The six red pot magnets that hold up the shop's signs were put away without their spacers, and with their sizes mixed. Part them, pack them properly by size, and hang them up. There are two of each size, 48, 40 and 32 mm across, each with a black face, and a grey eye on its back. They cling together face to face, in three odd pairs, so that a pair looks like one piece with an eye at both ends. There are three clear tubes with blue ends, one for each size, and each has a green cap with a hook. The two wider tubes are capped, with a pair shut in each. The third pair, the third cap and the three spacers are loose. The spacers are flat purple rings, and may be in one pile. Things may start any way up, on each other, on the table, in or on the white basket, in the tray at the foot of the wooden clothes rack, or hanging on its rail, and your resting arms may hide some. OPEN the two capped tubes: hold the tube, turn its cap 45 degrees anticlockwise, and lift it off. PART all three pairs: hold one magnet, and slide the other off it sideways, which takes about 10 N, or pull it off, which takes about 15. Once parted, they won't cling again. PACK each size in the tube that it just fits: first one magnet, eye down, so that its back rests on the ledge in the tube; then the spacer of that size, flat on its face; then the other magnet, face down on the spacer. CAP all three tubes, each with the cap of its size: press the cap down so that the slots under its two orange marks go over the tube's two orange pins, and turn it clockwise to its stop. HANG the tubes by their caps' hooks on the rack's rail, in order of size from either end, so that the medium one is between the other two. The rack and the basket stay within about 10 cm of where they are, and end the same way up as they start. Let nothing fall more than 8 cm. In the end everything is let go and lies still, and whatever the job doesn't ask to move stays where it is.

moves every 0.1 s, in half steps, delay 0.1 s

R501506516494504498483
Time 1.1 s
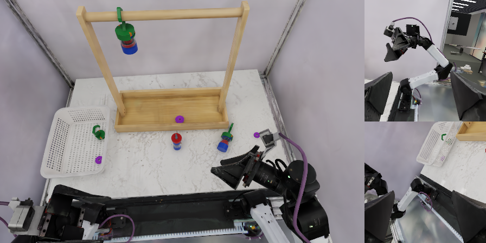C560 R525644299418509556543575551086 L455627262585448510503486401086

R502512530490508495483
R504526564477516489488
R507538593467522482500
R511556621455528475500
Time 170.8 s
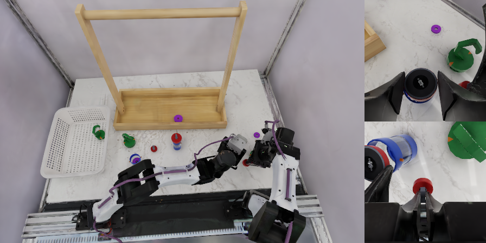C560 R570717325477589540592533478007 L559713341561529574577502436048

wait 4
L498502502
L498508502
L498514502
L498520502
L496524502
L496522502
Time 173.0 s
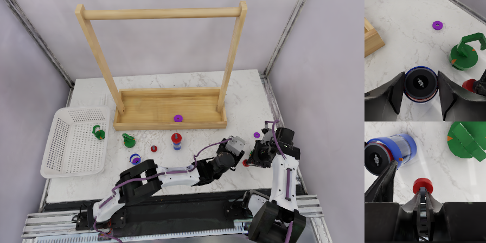C560 R570717325478589540592533478007 L558716341561528574577501436048

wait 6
L500504500
L500504502
L502506504
L504506506
L506506506
L506506508
L508504504502502502490
L508504498504502500490
L508504498508502496490
L506504498512502493490
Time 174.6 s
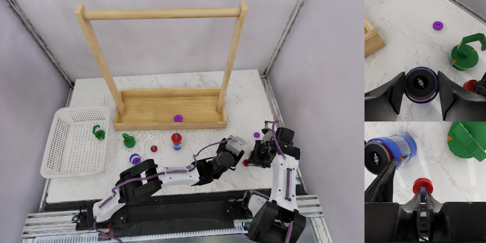C560 R570717325478589540592533478007 L559716342561527574577502436048

L504502496517502489490
L502502494519500485490
L502502492521500485490
L500500492521500485490
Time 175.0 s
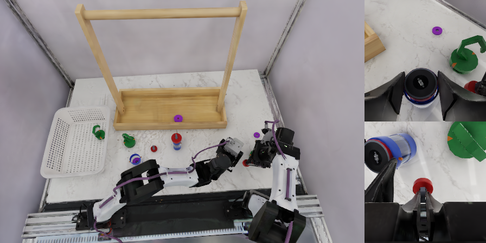C560 R570717325478589540592533478007 L559716342563518575576501435048

L498500496519498489490
L498500496514496493490
L500500494510496497490
L500502494506496498490
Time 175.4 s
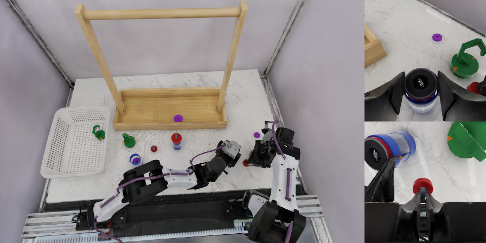C560 R570717325478589540592533478007 L558716343564510576576501436048

L500502492
L502502492
L502502492
L502502492
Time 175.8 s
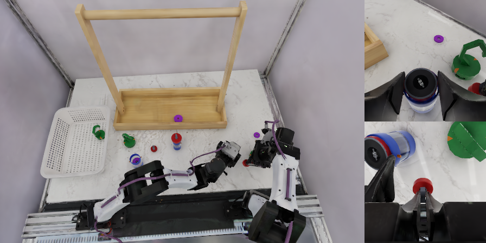C560 R570717325478589540592533478007 L558716343563508578578502437048

L502502492
L504502494
L504502494
L504502494
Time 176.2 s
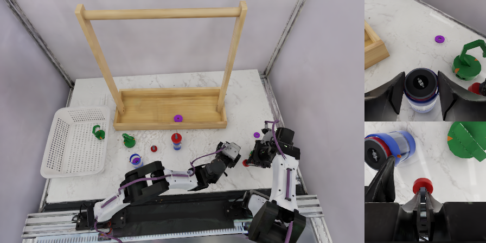C560 R570717325478589540592533478007 L558716342562508578578503438048

L504502494
L504502494
L504502494
L502502496
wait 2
L502504498
L502506500
L502506500
L502506500
L502506498
L502504498
L500506500
L500506500
L500504500
L500504500
L500504498
L500504500
L500504500
L500504500
L500504500
L500500500500500502514
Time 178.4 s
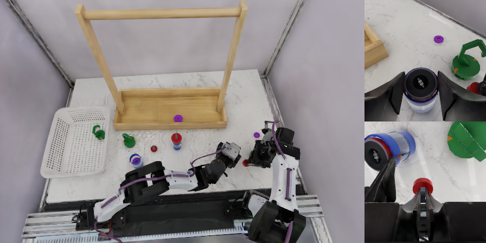C560 R570717325478589540592533478007 L558716342562507578578502437048

L498496500
L498490502500500500506
L498480502500498500495
L498466504502498496504
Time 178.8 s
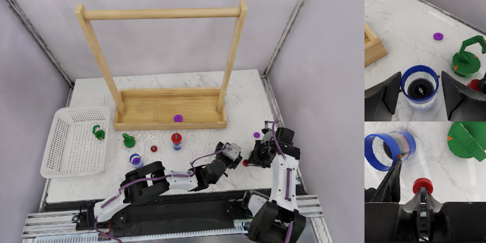C560 R570717325478589540592533478007 L558718342563509577577504437056

L498458504502498496506
L498456504
L500450506502496492500
L500446506503496488500
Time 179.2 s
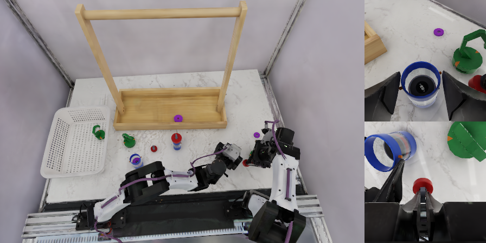C560 R570717325478589540592533478007 L558720341563513577577506436062

L500442508505496488500
L502440508505496486500
L502440508505496486500
L502440508505496486500
L502442506505496486500
L502442506505498486500
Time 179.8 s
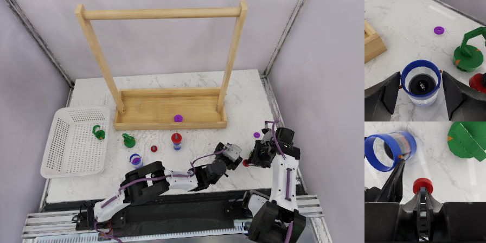C560 R570717325478589540592533478007 L558719341563513577577506436062

L502450506505498488500
L502464506503498490500
L500486506
L500502504
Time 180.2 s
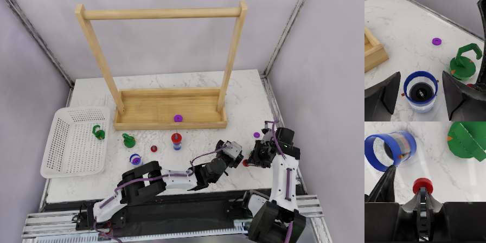C560 R570717325478589540592533478007 L558712341564508577577502436062

L500506504
L500508504
L500508504
L500506502
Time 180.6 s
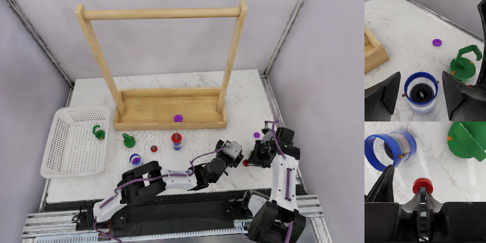C560 R570717325478589540592533478007 L558711342563507577577502437062

L500508502
L500508502
L500508502
L500508502
L500508502
L500510500
L496504494496500502500
L491500487492500502500
L481488487480500497489
L469474486468500494489
L459450490451502485492
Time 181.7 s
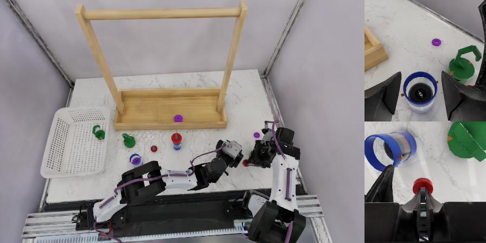C560 R570717325478589540592533478007 L558712341563511577578498437052

L456432493437504478500
R510492503501502490493 L456428505424506471500
R522484505501504480493 L453442513414506471500
R535452518510506461493 L459450516406508470500
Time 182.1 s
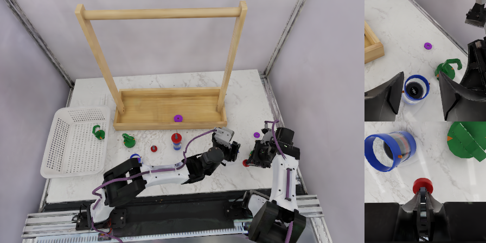C560 R570717325479590539593531478007 L552696343565521573575468442052

R548422531521508445493 L465448508404510468500
R541388552542512440493 L468442500402510466500
R536370568555514443493 L466434494402512464500
R509374589570514468493 L466428492402512462500
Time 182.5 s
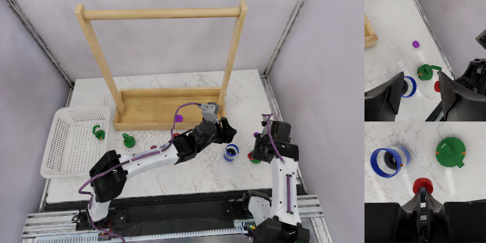C560 R573703331500585553598510484007 L547685351571535562565434463052

R490376608583512489493 L464424492404512462500
R465386616591504513493 L464420496406510462500
R445386619597496528493 L464416496406510462500
R432390602596486536493 L470428496416510467500
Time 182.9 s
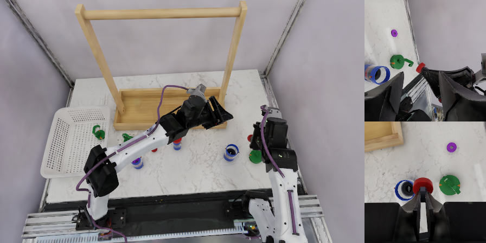C560 R569688345503559581598513487007 L542669357579539547547412493052

R419386587596476540493 L476448497426512472500
R414370561596468542493 L486488497441512485500
R412356539598464542493 L494518498454510493500
R417360515590464537493 L502538494466510502500
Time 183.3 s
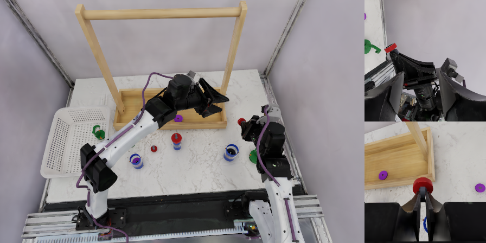C560 R558677354485524596594533507007 L538655360586535537532406514052

R424372498582464531493 L503542490476508505500
R444406491561472522493 L505536488482508505500
R463436490543480517493 L503532490486506503500
R479458491529488510493 L502530492488506505500
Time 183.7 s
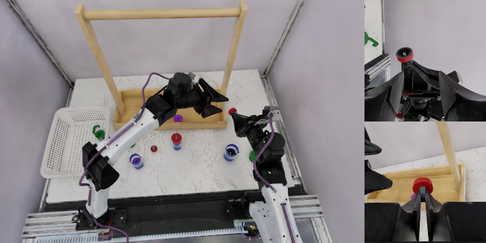C560 R549664354470493595587538531007 L538657360586537534532407520052

R488474493520494507493 L502532494490506505500
R494486496514496505493 L502530496492504506500
R498492498510498503493 L500524498494502504500
R498496498508500502493 L500514500
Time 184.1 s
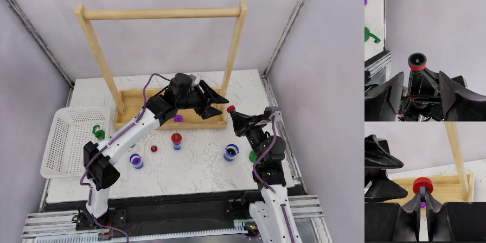C560 R547661353467486594585538535007 L539660359586540531534409522052

R500498498508500502493 L498506500
R500498498506500500493 L498506500
R500496500 L498506500
R502492500 L498506500
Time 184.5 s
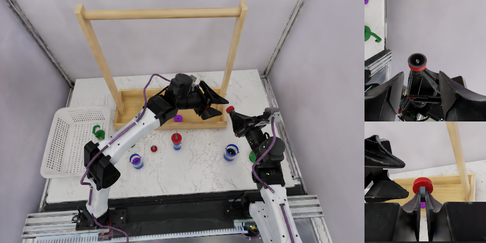C560 R547661353467485593585538536007 L539660359587540530534409523052

R502494500
hold
L500492500
L500490500
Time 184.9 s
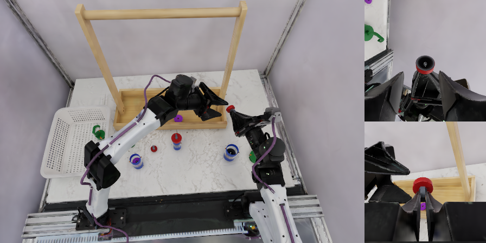C560 R547660353467483593585538537007 L538662359586541530535409524052

L500490500
L500490500
L514494503
L526498506
L543504511
L557510519
L555514515
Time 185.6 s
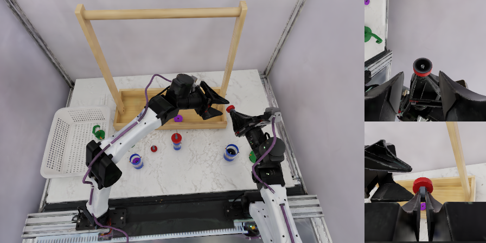C560 R547660353467483593585538537007 L541661361587539531533409523052

L546516505
L530510496
L518500493
L512498495
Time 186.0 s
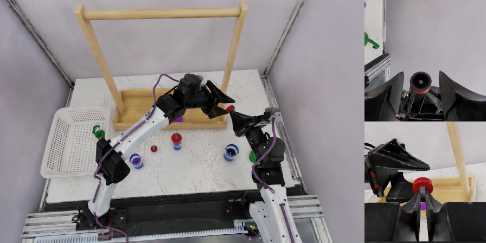C560 R547661353467484593585538537007 L546663362587539531533408523052

L510502495
L510504495
L510504495
L510504495
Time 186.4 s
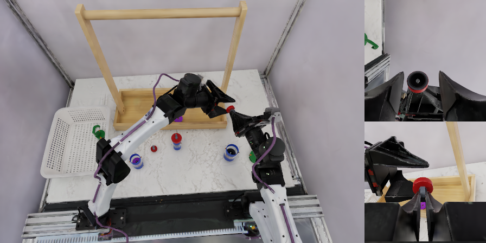C560 R547661353467484593585538537007 L546663362587539531533408523052

L508508494
L504510498
L500508502
L498502504
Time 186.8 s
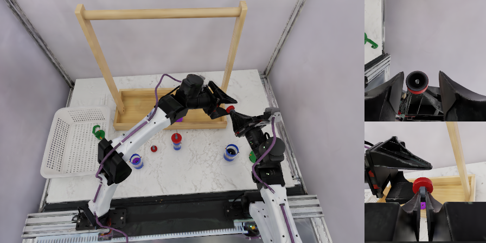C560 R547661353467484593585538537007 L547664361586540531534409523052

L498498502
L498496502
L500496502
L500494502
L500494502
L500496502
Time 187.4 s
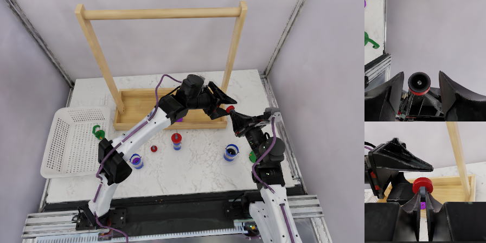C560 R547661353467484593585538537007 L547664361586540531534409523052

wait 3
L494500504502500498500
L488500505
L488502505
L488504501
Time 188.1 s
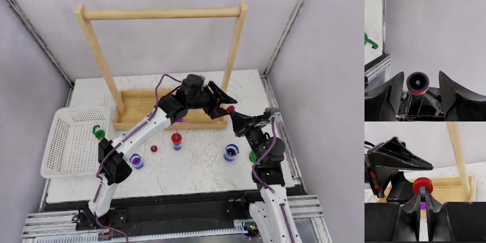C560 R547661353467484593585538537007 L547665362586540531534409523052

L494498500
L500492498
L500486498
L498488498
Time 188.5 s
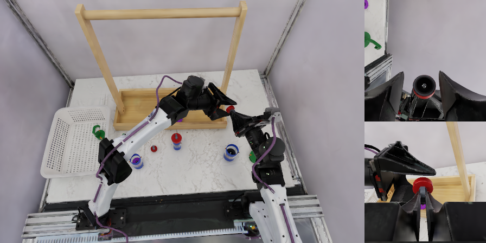C560 R547661353467484593585538537007 L547666362586541531535409524052

L498488498
L498488498
L496490498
L496490500
L496490500
L496492496
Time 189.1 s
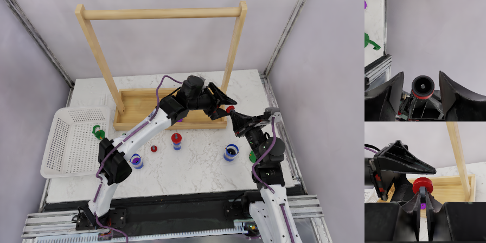C560 R547661353467484593585538537007 L548666362586540531534409523052

L496490496
L496490496
L496484496
L496482496
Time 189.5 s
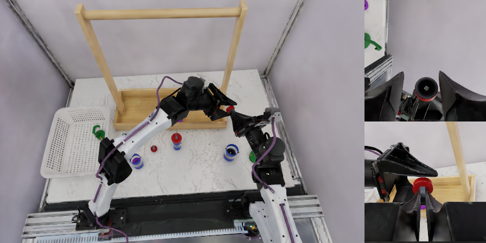C560 R547661353467484593585538537007 L548667362586540531534409524052

L496482496
L496484496
L496488498
hold
